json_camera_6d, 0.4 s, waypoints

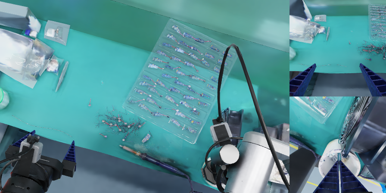R 199 187 924, -1 15 99, 97 -23 5, 5. L -236 108 924, 19 -66 73, 97 25 -3, 103. Camera 1016, 0 -20 -98
{"right": {"position": [0.199, 0.187, 0.924], "rotation": [-0.238, -0.960, 0.147, 0.971, -0.233, 0.048], "gripper": 0.005}, "left": {"position": [-0.236, 0.108, 0.924], "rotation": [0.168, -0.711, -0.683, 0.967, 0.255, -0.028], "gripper": 0.103}}

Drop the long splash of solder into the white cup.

{"right": {"position": [0.199, 0.190, 0.934], "rotation": [-0.239, -0.960, 0.149, 0.971, -0.234, 0.051], "gripper": 0.018}, "left": {"position": [-0.236, 0.108, 0.924], "rotation": [0.168, -0.711, -0.683, 0.967, 0.255, -0.028], "gripper": 0.103}}
